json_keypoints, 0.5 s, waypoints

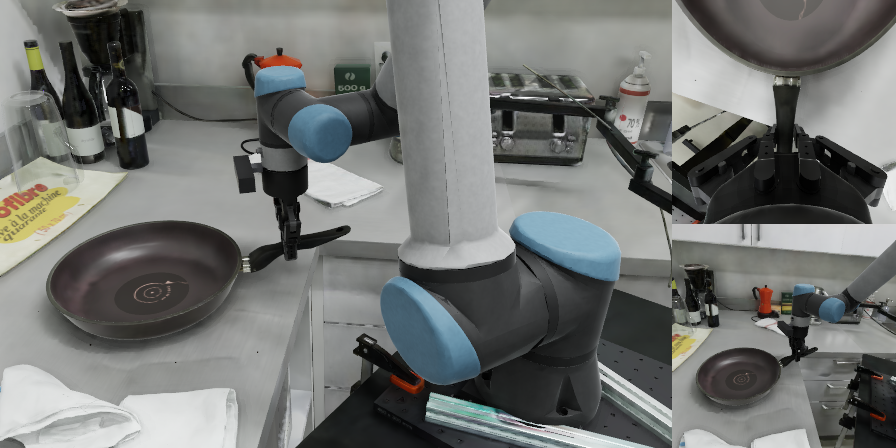R 463 -60 72, 0 -1 -100, 77 -63 0, 25. Camera -146 604 613, 53 -69 -49, -79 -61 0
{"arm": {"points": [463.3, -58.8, 191.9, 445.5, -45.9, 71.8, 480.0, -74.2, 71.9]}}

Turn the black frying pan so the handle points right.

{"arm": {"points": [565.6, -108.0, 192.5, 555.4, -107.3, 72.5, 575.0, -111.3, 72.5]}}
